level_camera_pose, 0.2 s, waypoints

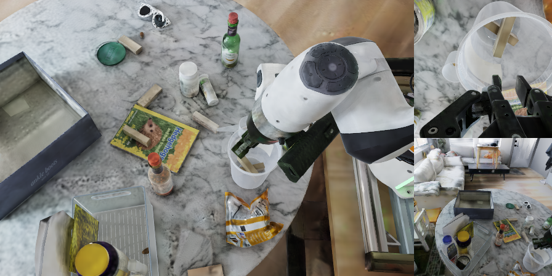R 81 675 328, -19 97 17, -69 -1 -72, 22. Camera 816, 0 89 45, 100 0 0
R520669332481597517431499428022

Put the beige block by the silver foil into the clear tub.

R517657336483597515433500425023
